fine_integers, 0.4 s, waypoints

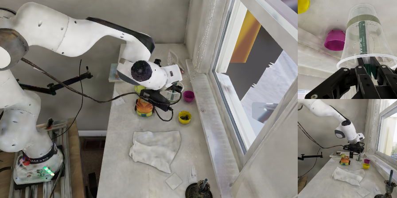R 639 34 105, 58 40 -71, -57 82 0, 17. Camera 300 -603 742, 22 67 -71, 95 -32 0
63896,3438,10507,-7043,22757,2911,1748

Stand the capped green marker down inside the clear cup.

63909,3474,10516,-7030,22747,2925,3748
